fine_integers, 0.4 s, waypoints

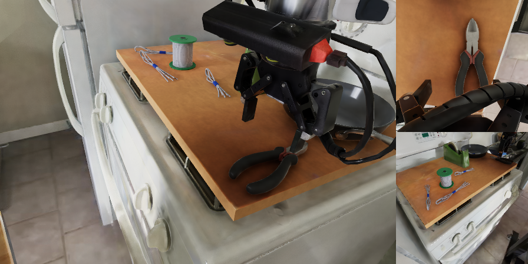R 477 -190 114, -1 1 -100, -6 -100 -1, 89. Camera 175 -368 336, 55 62 -56, 77 -64 5
47748,-19038,11388,-31269,862,87,8880

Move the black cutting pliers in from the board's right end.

48616,-20806,10788,-31439,628,26,8880
